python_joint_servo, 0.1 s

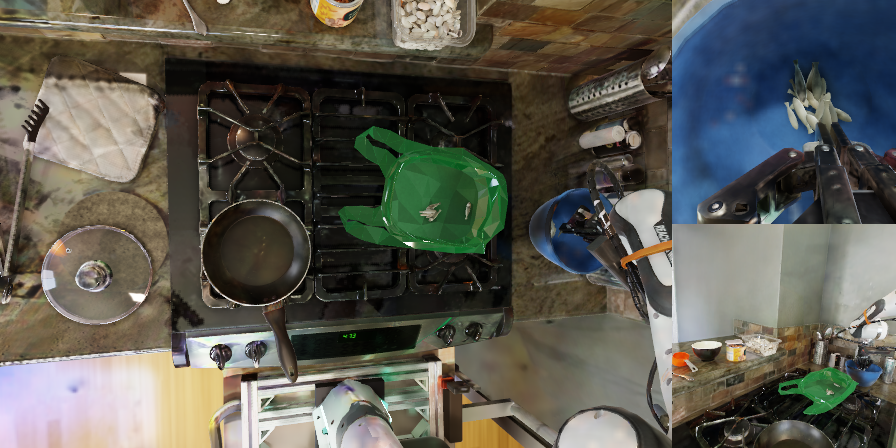R joints -40 30 -11 -100 8 129 -14, 430 -504 61, -1 0 -100, 65 76 -1, 6. Camera 452 209 770, -1 -21 -98, 0 -98 21
arm.servo_j([-0.697, 0.525, -0.188, -1.738, 0.133, 2.248, -0.248])
arm.gripper.move(0.006)

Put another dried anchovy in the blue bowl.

arm.servo_j([-0.709, 0.571, -0.179, -1.708, 0.150, 2.266, -0.258])
arm.gripper.move(0.000)
